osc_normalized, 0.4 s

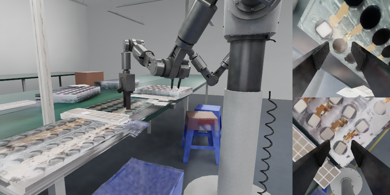R 449 -405 81, 24 -30 -92, -77 -63 1, 46. L 547 136 38, 0 1 -100, 72 -70 -1, 47. Camera 30 966 266, 43 -88 -18, -90 -43 -1

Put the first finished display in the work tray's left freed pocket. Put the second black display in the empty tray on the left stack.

[0.012, -0.004, -0.029, 0.000, -0.007, 0.003, 0.02, -0.005, -0.012, -0.031, 0.000, 0.000, 0.000, 0.02]
